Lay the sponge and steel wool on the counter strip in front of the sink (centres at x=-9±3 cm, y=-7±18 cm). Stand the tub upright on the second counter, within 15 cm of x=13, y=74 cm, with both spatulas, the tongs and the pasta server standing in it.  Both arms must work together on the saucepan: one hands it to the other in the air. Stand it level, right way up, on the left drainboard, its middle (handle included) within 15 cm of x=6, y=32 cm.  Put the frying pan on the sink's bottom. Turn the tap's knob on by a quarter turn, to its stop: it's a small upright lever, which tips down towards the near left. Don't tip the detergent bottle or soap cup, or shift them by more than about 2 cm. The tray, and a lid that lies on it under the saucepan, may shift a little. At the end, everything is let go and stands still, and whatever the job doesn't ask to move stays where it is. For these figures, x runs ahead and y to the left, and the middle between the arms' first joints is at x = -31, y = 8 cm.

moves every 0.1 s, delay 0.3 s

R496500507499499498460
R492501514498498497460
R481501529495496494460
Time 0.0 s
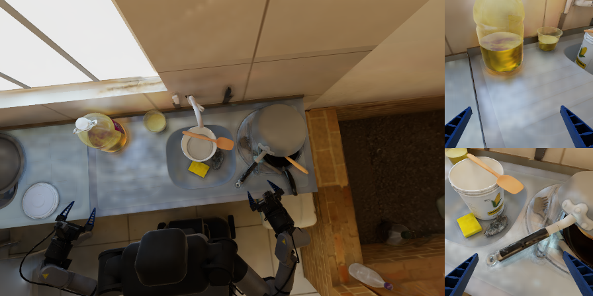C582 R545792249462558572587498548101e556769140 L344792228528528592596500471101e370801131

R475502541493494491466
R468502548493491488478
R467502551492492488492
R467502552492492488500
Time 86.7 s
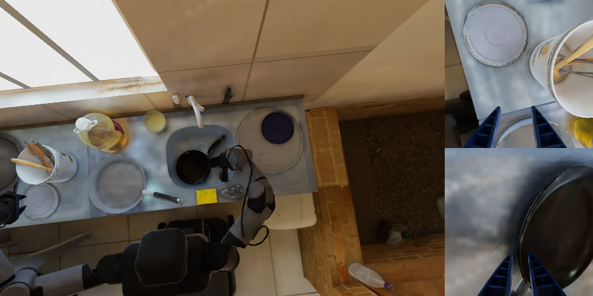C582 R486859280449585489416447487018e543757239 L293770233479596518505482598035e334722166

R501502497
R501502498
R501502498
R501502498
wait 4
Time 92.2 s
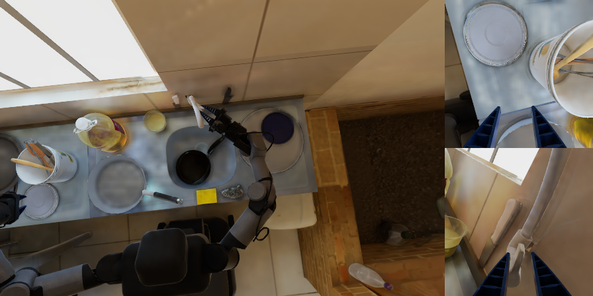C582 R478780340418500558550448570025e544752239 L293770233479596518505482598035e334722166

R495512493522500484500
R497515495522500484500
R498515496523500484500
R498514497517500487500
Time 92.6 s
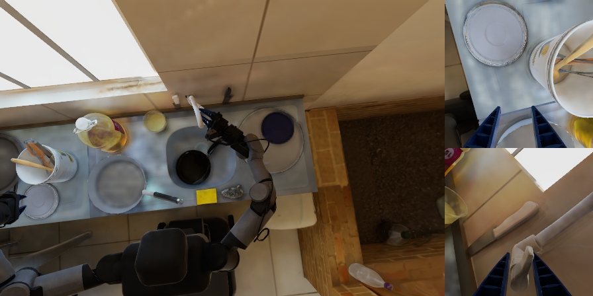C582 R475783337418499557533418547026e545755238 L293770233479596518505482598035e334722166

R499511498512500491500
R500507499506500495500
R499505499
R499503500
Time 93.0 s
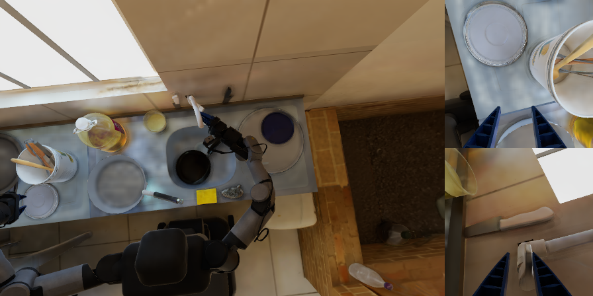C582 R474787336418499557515403520026e545758238 L293770233479596518505482598035e334722166

R500502500
R499502499
R499502499
hold
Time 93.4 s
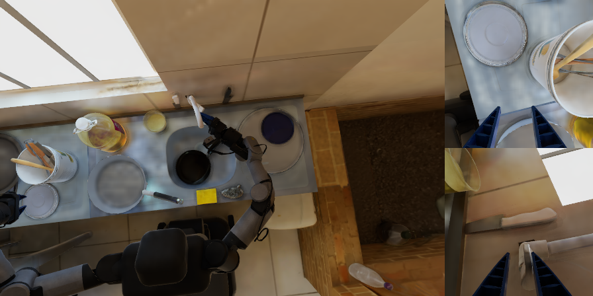C582 R474788336418499557512402517026e545759238 L293770233479596518505482598035e334722166

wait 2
R500502500502500499500
R500503500504500498500
R500504500504500497500
R501504500504500497500
R501503501504500497500
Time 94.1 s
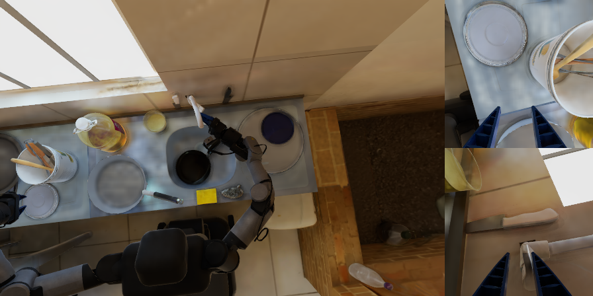C582 R474789336418499557511402515026e545760238 L293770233479596518505482598035e334722166

R501504501504500497500
R501504501505500496500
R501504502505500496500
R501505502504500496500
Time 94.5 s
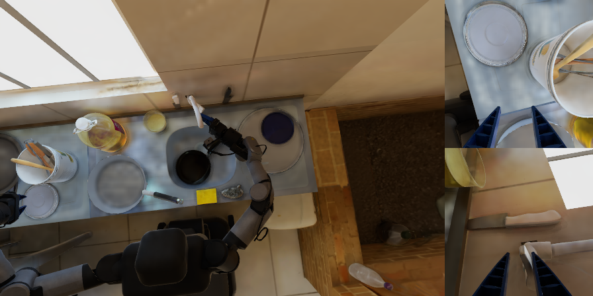C582 R474790336418500557507401509026e544761238 L293770233479596518505482598035e334722166

R501506502504501497500
R500500500500500500500
R500500500500500500500
hold
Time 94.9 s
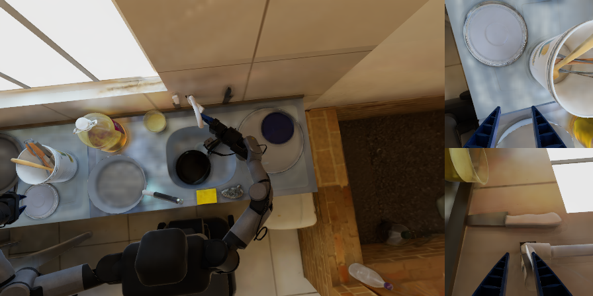C582 R474790336417499556503400502027e544762238 L293770233479596518505482598035e334722166

hold
hold
R503500498
R506499496
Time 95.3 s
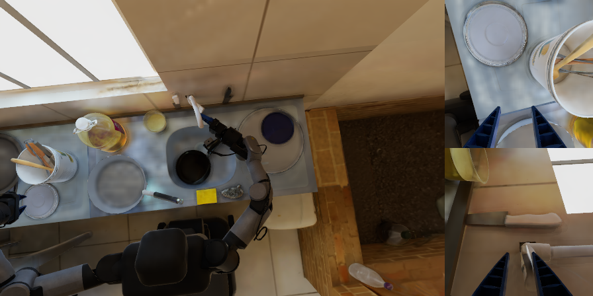C582 R474790336418499557502400502027e544762238 L293770233479596518505482598035e334722166

R517497489
R526495484
R534494479
R537494475
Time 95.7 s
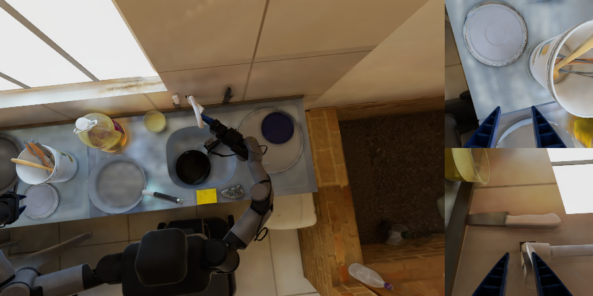C582 R476790335417499556502400502027e546761237 L293770233479596518505482598035e334722166

R538495475
R536496476
R527496483
R519497489
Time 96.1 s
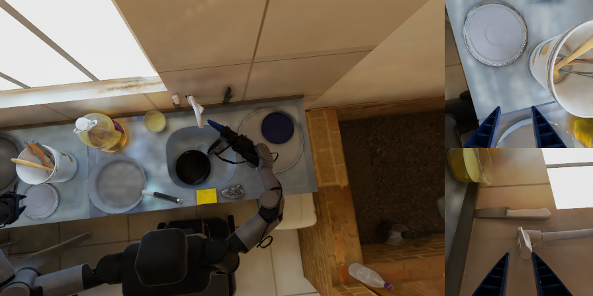C582 R489789326417500556502400502027e555757229 L293770233479596518505482598035e334722166

R508497495
R503498499
R500498500
R500498500
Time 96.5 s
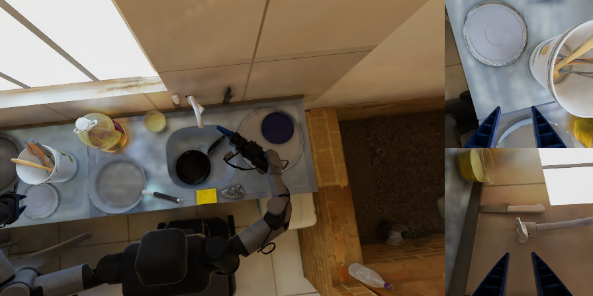C582 R498788320418500557502400502027e560754223 L293770233479596518505482598035e334722166

R500498500
R500497500
R500498500
hold
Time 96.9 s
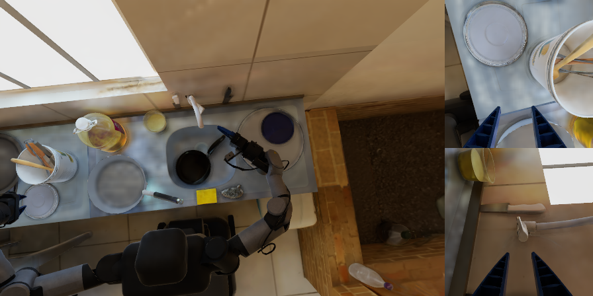C582 R499788319418500557502400502027e561754223 L293770233479596518505482598035e334722166

hold
hold
hold
hold
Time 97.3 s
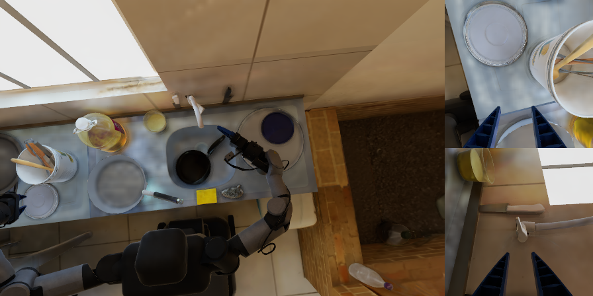C582 R499788319418499557502400502027e561754223 L293770233479596518505482598035e334722166

hold
hold
hold
hold
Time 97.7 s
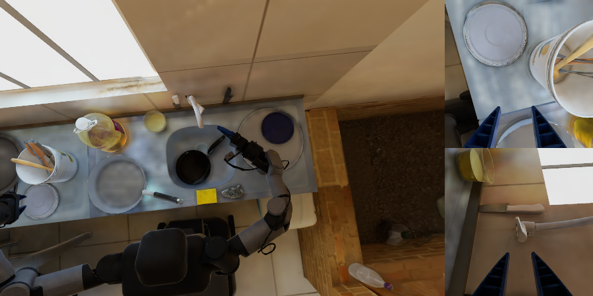C582 R499788319418499557502400501027e561754223 L293770233479596518505482598035e334722166

done
